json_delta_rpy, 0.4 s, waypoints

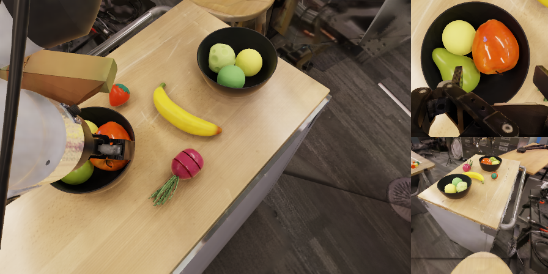R 608 -156 122, -32 26 -91, 81 58 -12, 83. Camera 879 -195 553, -30 35 -89, 76 65 0

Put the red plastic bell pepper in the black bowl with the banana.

{"arm": {"position": {"x": -17.1, "y": 15.1, "z": -62.6}, "rotation": {"roll": -1.8, "pitch": 4.1, "yaw": -9.5}}}
